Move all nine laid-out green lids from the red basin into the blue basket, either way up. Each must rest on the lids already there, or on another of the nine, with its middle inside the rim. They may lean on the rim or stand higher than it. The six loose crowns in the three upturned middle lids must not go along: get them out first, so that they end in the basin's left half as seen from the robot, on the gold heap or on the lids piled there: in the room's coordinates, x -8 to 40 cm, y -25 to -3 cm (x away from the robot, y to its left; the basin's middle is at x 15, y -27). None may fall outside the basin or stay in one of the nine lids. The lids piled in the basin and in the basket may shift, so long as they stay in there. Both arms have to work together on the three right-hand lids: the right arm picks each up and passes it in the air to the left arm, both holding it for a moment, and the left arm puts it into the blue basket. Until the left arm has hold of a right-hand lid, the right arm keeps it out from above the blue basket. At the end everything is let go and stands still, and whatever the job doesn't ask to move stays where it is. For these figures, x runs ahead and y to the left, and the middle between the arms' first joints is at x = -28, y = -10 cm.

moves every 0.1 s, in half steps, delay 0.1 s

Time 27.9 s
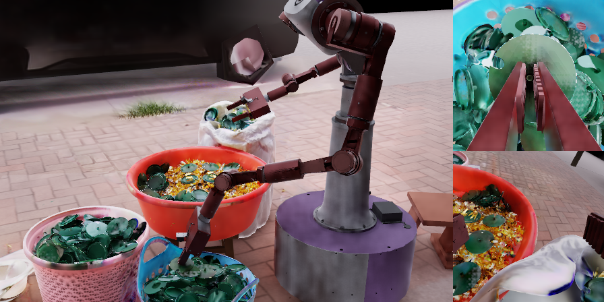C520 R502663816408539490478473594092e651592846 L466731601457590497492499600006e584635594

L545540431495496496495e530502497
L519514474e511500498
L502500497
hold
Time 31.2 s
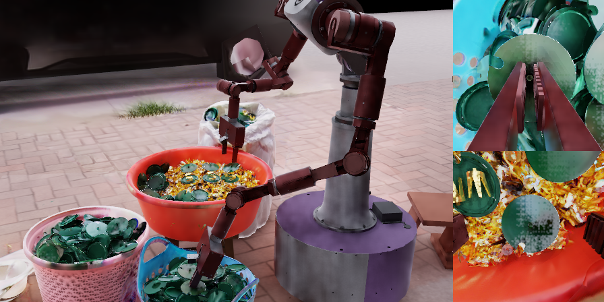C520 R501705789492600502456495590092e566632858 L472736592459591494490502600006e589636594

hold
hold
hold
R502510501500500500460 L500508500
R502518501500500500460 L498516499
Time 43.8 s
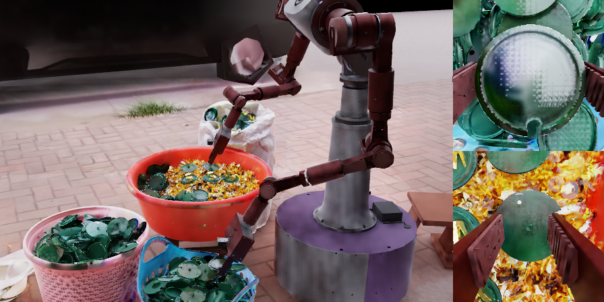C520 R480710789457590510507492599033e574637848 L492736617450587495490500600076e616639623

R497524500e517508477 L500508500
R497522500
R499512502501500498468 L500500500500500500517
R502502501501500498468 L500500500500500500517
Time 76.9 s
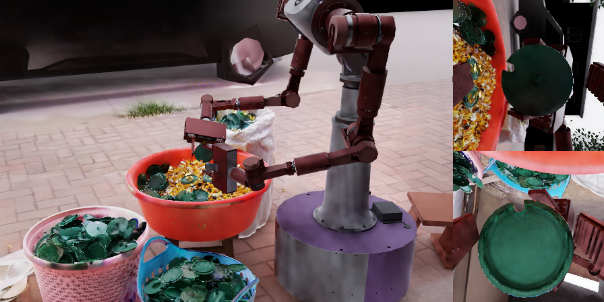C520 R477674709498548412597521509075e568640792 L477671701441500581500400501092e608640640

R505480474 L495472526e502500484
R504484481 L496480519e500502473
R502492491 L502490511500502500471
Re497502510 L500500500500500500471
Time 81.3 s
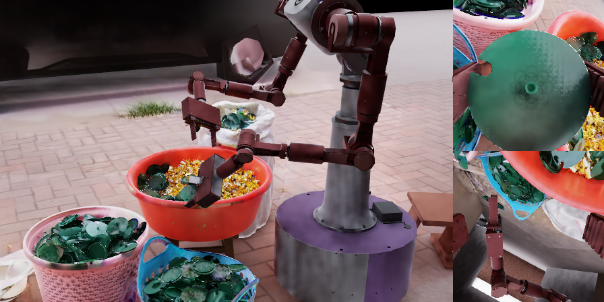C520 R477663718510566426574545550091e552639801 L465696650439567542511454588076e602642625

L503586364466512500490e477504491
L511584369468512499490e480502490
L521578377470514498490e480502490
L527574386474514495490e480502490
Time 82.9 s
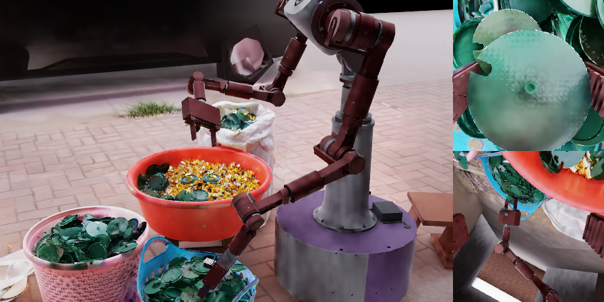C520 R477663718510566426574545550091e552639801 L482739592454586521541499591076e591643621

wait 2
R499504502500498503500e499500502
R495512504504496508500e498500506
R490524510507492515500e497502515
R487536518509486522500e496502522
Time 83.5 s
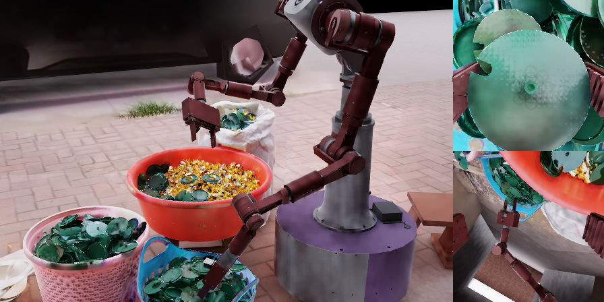C520 R476665719508568428569549554091e552639802 L482739592454586521541499591076e591643621

R482546524512482528500e496502529
R478554531515478533500e497502535
R476562539518474536500e496502539
R474566545522470538500e496502542
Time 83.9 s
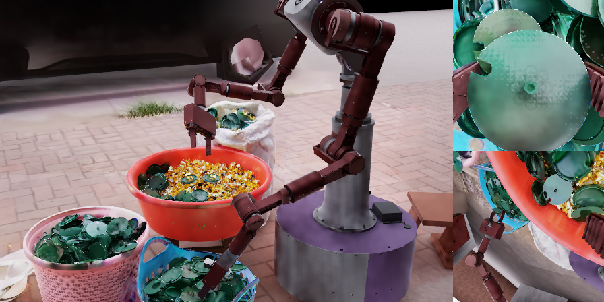C520 R472677725502577436545556570091e552640809 L482739592454586521541499591076e591643621

R473568550524466542500e496500546
R473568557525464541500e498500550
R474570563526462539500e496498549
R473568564528458540500e498498550
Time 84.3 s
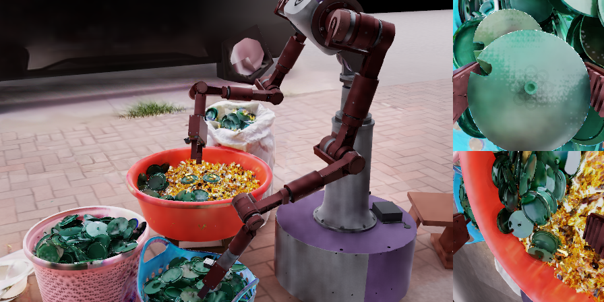C520 R467690735493586449510552585091e551640818 L482739592454586521541499591076e591643621

R475566568528458536500e499496549
R476560569528458533500e499494546
R479554569528460530500e499494546
R482550566527462527500e499494542
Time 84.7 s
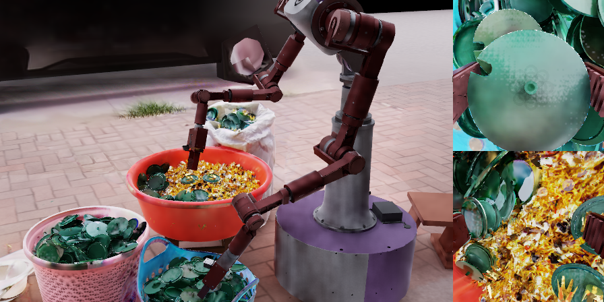C520 R461705751481592465464527590091e551639829 L482739592454586521541499591076e591643621

R483542560525464523500e498494536
R487534552521470518500e499494532
R491528543518476513500e499494524
R493520530513482509500e499496519
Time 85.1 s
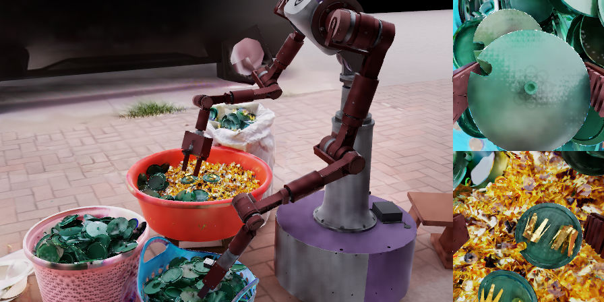C520 R459713763474593475441505581091e551638836 L482739592454586521541499591076e591643621

R495510516506490505500e499498512
R497504508e500500503
hold
hold
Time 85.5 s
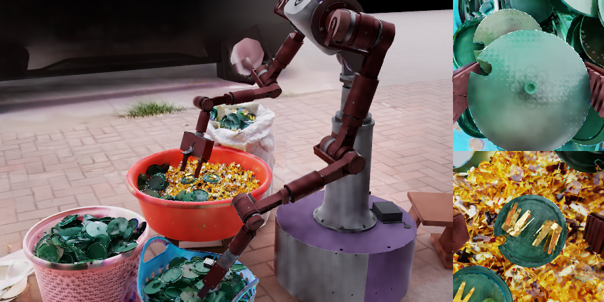C520 R458715765474594477438502578091e551638838 L482739592454586521541499591076e591643621

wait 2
R500502500
R500506500 L499500502
R500508497e522512469 L502502501
R500506497e530516460
R499506494 L500502500
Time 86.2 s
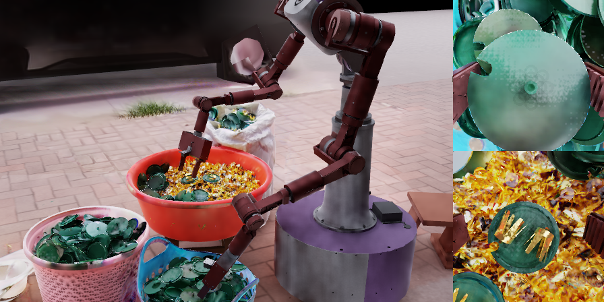C520 R456715765472593477437501578091e552639834 L482739592454586521541499591076e591643621

R502510497
R500506500e516508475
R498504499e522510467 L500502500
R500506497
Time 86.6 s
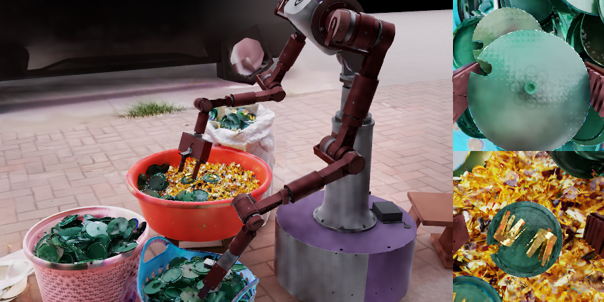C520 R456716765472593477437501578091e555640830 L482740592454586521541499591076e591643621

R502508497
R500508497 L500502500
R498508499e517506470
R498506499e519506464 L500502500
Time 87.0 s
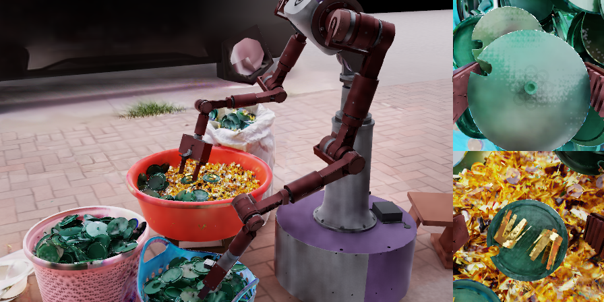C520 R456718764472593477437500578091e556641827 L482740592454586521541499591076e591643621

R501504498
R502506497 L500504500
R501506498 L498504499
R502504501e515504476 L500504500
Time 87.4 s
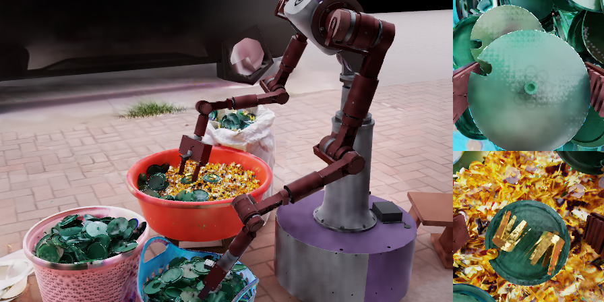C520 R456719764473593477438501578091e558641822 L482741592454586521541499591076e590643621

R502504501e517504473 L500506500
R501506498 L500506500
R501506498 L500506500
R502506501 L500506500
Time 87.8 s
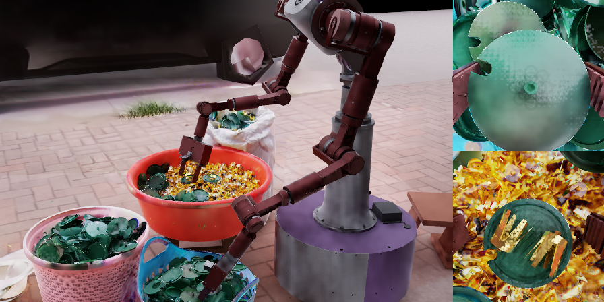C520 R456720764473593477438501578091e560642819 L482742592454586521541500591076e590643620

R502506501e513502479 L500504500
R500504500e513502475 L500504500
R501504498 L500506500
R503504500
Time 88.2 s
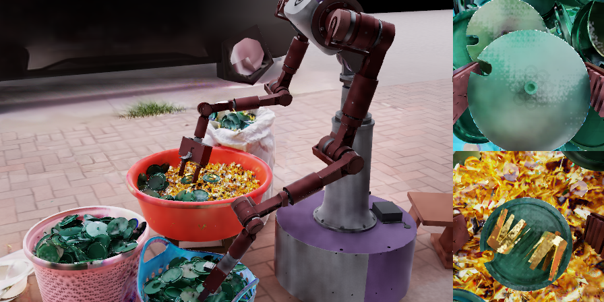C520 R456721764473593477438501578091e561642817 L482743592454586521541500591076e590643620

hold
hold
hold
R500500500500500500464 L501500498498502499517
R500500500500500500464 L501500498498502499517
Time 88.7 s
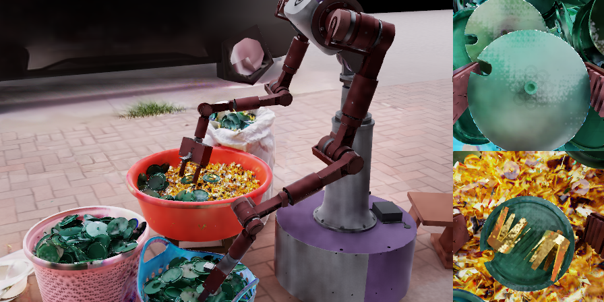C520 R456721764473593477438501578076e561642816 L482743591454586521541500591086e590643620

R500500500500500500481 L500500500500500500506
R500500500500500500481
R500500500500500500481
hold
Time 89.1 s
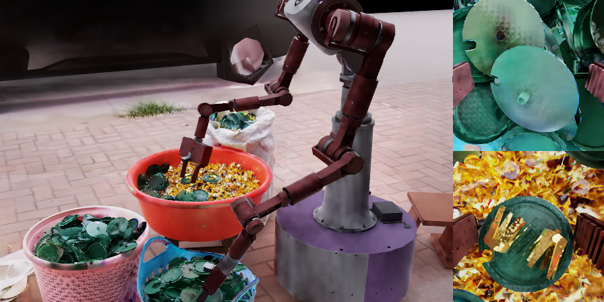C520 R456721764473593477438501578076e562642816 L482743591454586521541500591092e590643620

R498486499499506502490 L500488500
R499472502498512503490 L500474500
R508464493495520506490 L501464523507498498500
R515460483496526509490 L499456546514496498500
R532458464497528508490e565502448 L496452564516496499500
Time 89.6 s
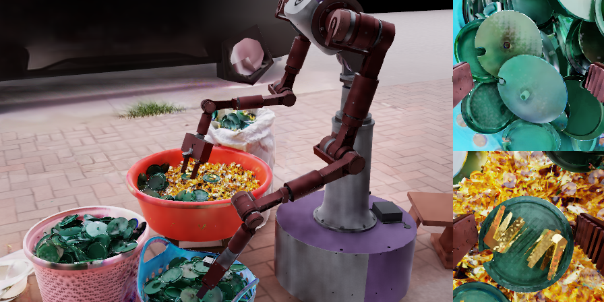C520 R457715764467592479447501585076e567642814 L482736593455586523540497592092e591643621

R542454449497528508490e573498437 L499454576517496497500
R546454444496528509490 L496452579517496497500
R546456444496528509490 L496454579515496496500
R547454443497526508490 L499454579515496496500
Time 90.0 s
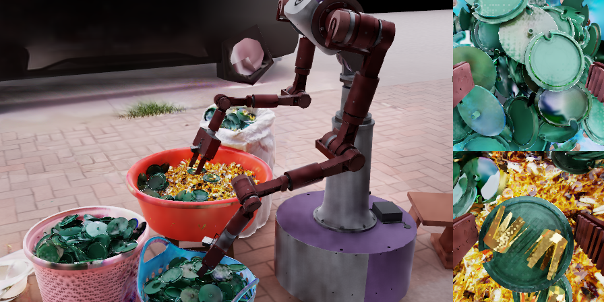C520 R467704752456588486470500595076e583641801 L481725611455583533536483592092e593643629

R547454445497526508490 L499454579516496499500e519498521
R534480460498528503490 L497468555516496499500e514500501
R519506477500530500490e510492470 L502484528515496496500
R514512481501528496490e491498478 L500488520515496496500
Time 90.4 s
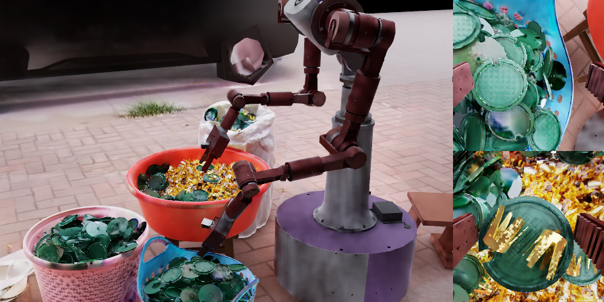C520 R474699744451587494489501599076e592638790 L481718623456580540534473590092e595643633

R512514487500526493490 L497488520516496499500
R511512485500528490490 L499486522516496499500e502500484
R513512482499526487490e464500478 L499486522515496496500e504500481
R512512484496526485490e453506493 L499488522515496496500
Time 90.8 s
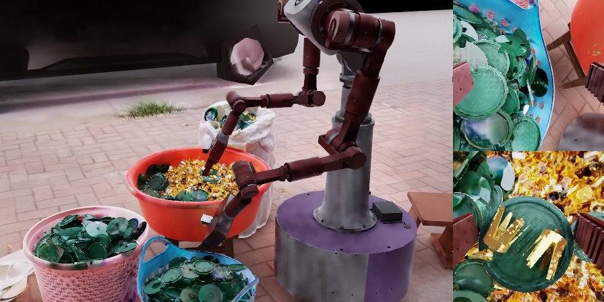C520 R478703741458591505513501599076e589636783 L480714629456575550530460587092e595643632

R511514488497524483490 L499488522517496497500
R511512485496524485490 L499486522517496497500
R512512484496524485490e459498488 L499486522517496497500
R513514485495522484490e453502500 L499488522514496498500e505500486
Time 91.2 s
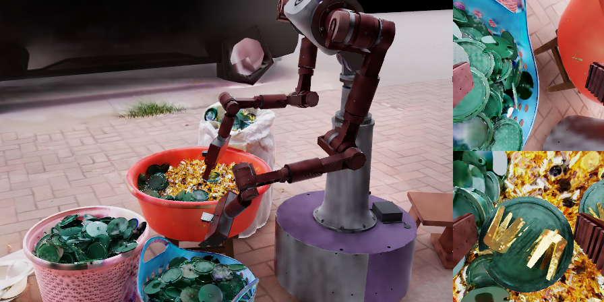C520 R481706738471595509532500595076e581636778 L481712633456570557527450582092e594643631

R511512485493522482490 L499488522514496498500e506500485
R513514485491524481490 L499486524517496497500
R512514484490522483490e464498496 L500486520517496497500
R512514484490522483490e464502506 L500488520517496497500
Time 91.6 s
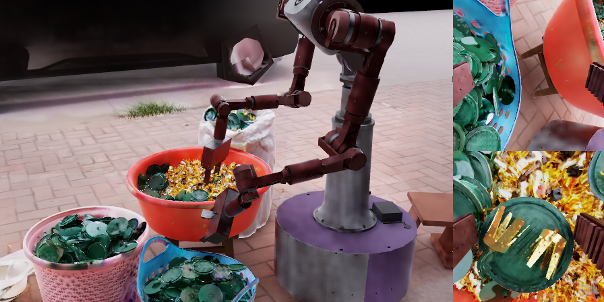C520 R484709735486599507548500588076e573635776 L481709638455563563523440576092e594643630

R511512485490522483490 L497488520515496496500
R512514487489522485490 L497486520514496498500e503500492
R513514485489522485490 L499486522516496499500e507500490
R510506480479520487490e483506517 L502488521517496497500
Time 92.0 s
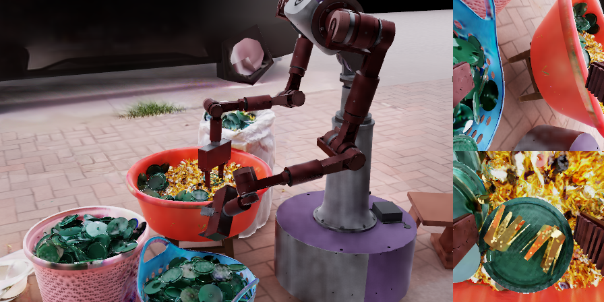C520 R487713732499600501562500578076e568635776 L480705643454555570520430569092e594643630

R505496476470518490490e492512531 L500488520515496496500
R504496478468516489490 L499488522515496496500
R503496480471518489490 L499486522517496497500
R504496481470518490490 L499486522517496497500e506500495
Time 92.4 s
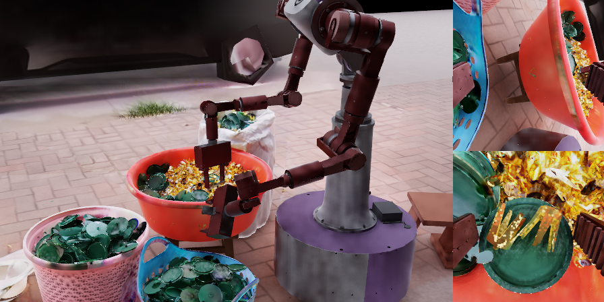C520 R487712727506597478573511568075e566636779 L480704646453549574516423561092e594643630

R503496482470518490490e504510528 L499486522515496496500e508500493
R506496482468516489490e502512534 L499486519514496498500
R504498488470516490490 L500488520516496499500
R503498490470518490490 L499488522517496497500
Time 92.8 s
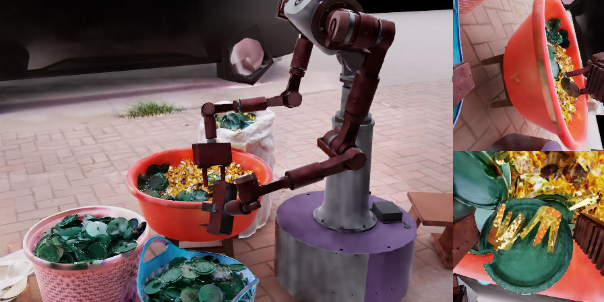C520 R487710723508590457581519556075e568637783 L480701650452542577513417553092e594643631

R503498490470518490490 L499486522515496496500
R503496492471518489490e509510529 L499486522515496496500e507500498
R504496495469518488490e508510533 L499486522517496497500e509500494
R503496500470518490490 L500488520517496497500
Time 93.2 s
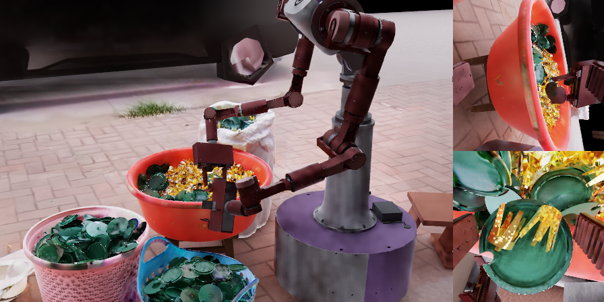C520 R488709721507575434590524537075e571638786 L479697657450531581510409541092e595643632

R501494498470518490490 L500488520515494496500
R502492497470516490490 L497486520515494496500
R502490497470516490490e510504520 L499486522517496497500
R502486497469518488490e512506521 L500486520517496497500e506500495
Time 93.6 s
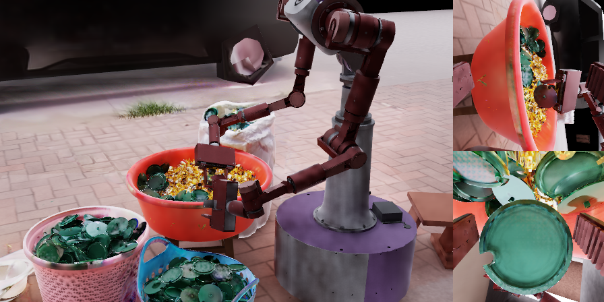C520 R488707720503560420595524522075e573638788 L479695659448525582506406533092e596643633

R503484500469518488490 L499488522516496499500e509500492
R493470492470510493487 L499474542516496499500
R487458483472502497487 L497460562515496496500
R480436473481500499487 L497450582515496496500
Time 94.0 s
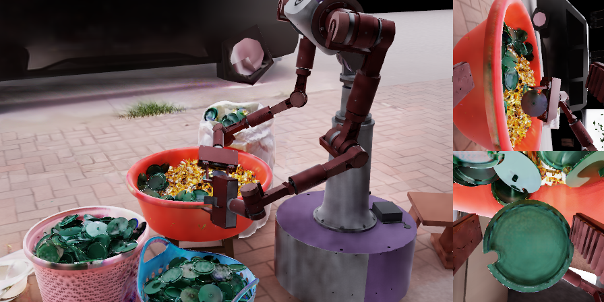C520 R488702718499538407598520507070e574639790 L479689668445514582503402519092e598642637

R470416463488500499490e489498495 L497446592517496497500
R468410459504500501490e496500495 L499442596517496497500e534490532
R468412462520500503492 L497442595517496497500e536490522
R472422467522500504492 L498450580517496497500
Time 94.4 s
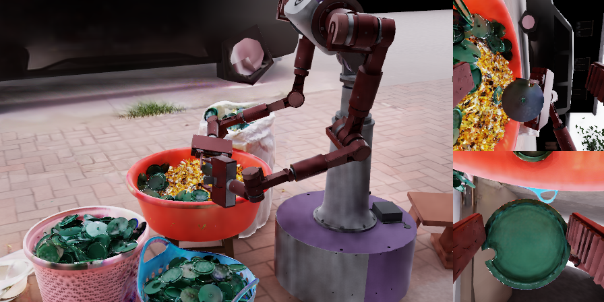C520 R481683711499540408598519507064e571638788 L478676689443505582501400507092e603640647

R478432469522498504492 L500460567515496496500
R487462483513498502490e485502507 L500478537508498499500e514496505
R495490496e494506515 L500494510e506502485
hold
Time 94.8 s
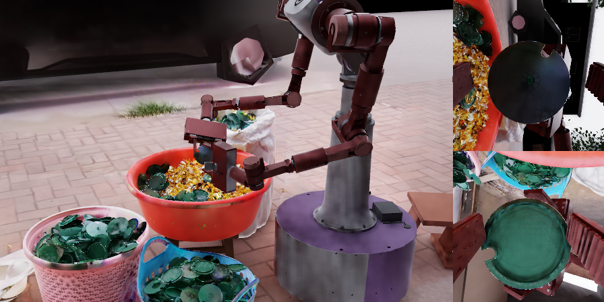C520 R477673707498549413597521510064e569638786 L477670698441499581500400499092e606639651

hold
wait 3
R501488488 L499492512
R503476475 L497482525
R503478475 L498484523e509502477
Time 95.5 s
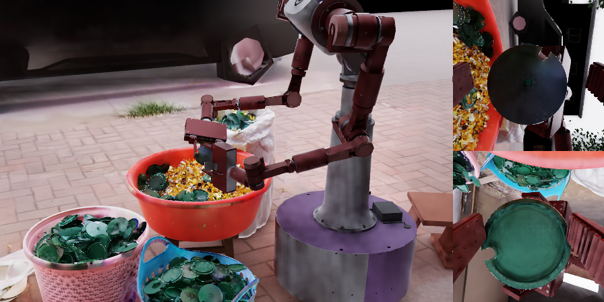C520 R478672704499549413597520510064e569638786 L477669700441500581500400500092e607639650

R503484482e498506513 L500488517e511506461
R500492493e497506520 L501494508500500500472
L500500500500500500472
L500500500500500500488
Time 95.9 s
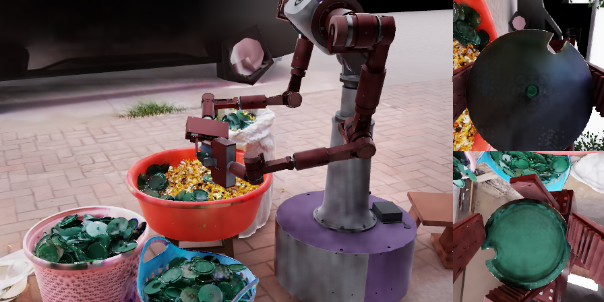C520 R479670702500549413597520510064e569638787 L477667703441500581500400500077e608639647

L500500500500500500488
L500500500500500500488
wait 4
R500500500500500500529
R500500500500500500529
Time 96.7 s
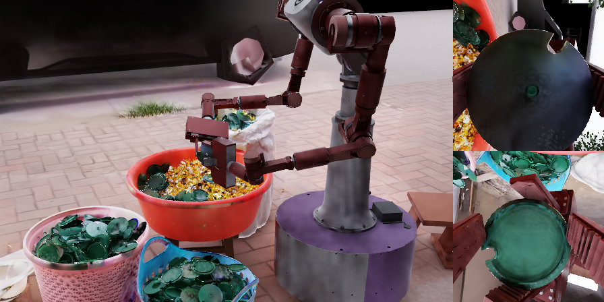C520 R479670702499549413597520510080e569638787 L477667703441500581500400500076e608639647

R500500500500500500511
hold
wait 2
R500492510 L500492490
R499486522 L501486481
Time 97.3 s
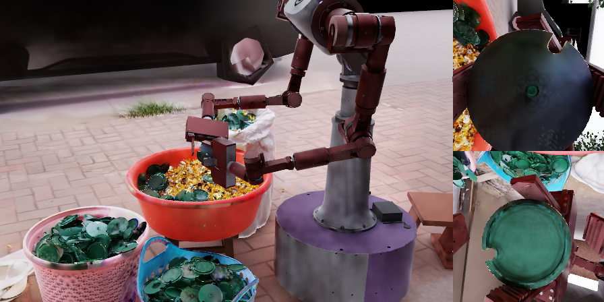C520 R479669702499549413597520510092e568639788 L477666702441500581500400500076e609639645

R498484530505490511500 L503484480484500498490e520504443
R496482532509478522500 L503484482468500496490e527504423
R496482529509476524500e459506542 L503486485461502499490
R497484528509476524500e463504537 L503490490462500497490
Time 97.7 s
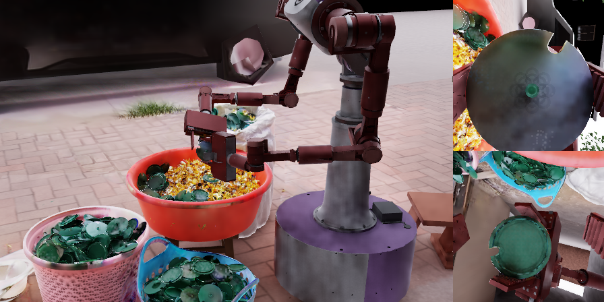C520 R478666709503553415592531523092e563639792 L477663699442516580498402517076e612640636

R495488526509474524500 L502488491462500497490
R495488524509476524500 L502490494464500498490e496500475
R497488520509476524500 L499490494464500498490e490502483
R500490517509474524500 L501494496462502497490
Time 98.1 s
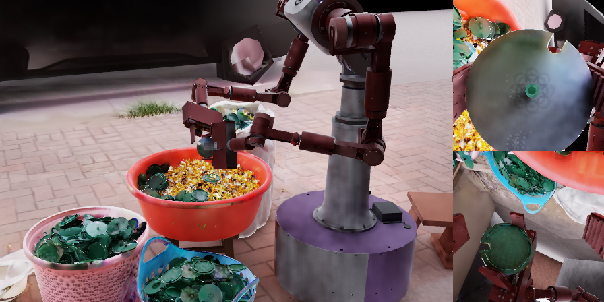C520 R478663714509560420579545542092e557640798 L478661697442539572494410544076e612640632

R498496509507486515500e485496497 L500496497478502499490
R498500503e499498487
hold
hold
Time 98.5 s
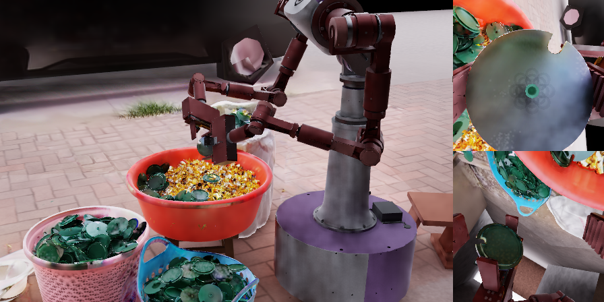C520 R477662715509563423572549548092e554639798 L478660696443546568495415552076e610640632

hold
L491522478492498501490e500500500
L465580415472492504490e495502494
L446646334450486503490e486504485
L449690265433486500490e478506479
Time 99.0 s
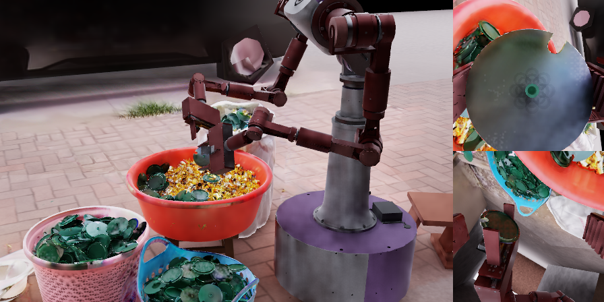C520 R477662715509563423572549549092e554639798 L473673684440554559494423564076e609640631

L471706218424490496490e473506475
L490618331456494495490e483504485
L511610332457498491490e483504485
L536648258436502486490e477504481
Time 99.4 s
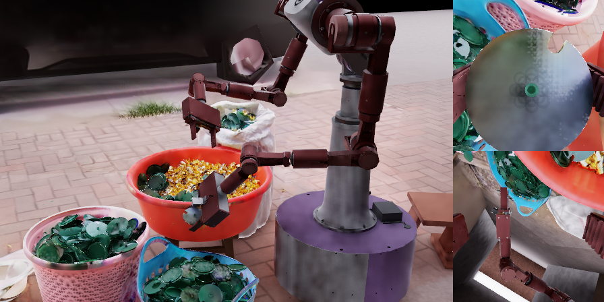C520 R477662715509563423572549549092e554639798 L467710633439576523489463592076e605642626

L560642259440504481490e478504479
L561606322457506481490e481504486
L540560398475504487490e487502491
L514520463492502494490e494500495
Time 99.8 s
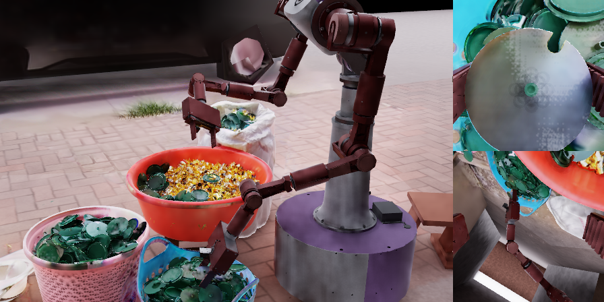C520 R477662715509563423572549549092e554639798 L480735593450587496490499599076e601642624

L502502494
hold
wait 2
R499502502500498503500e498500503
R493512510506494512500e497502515
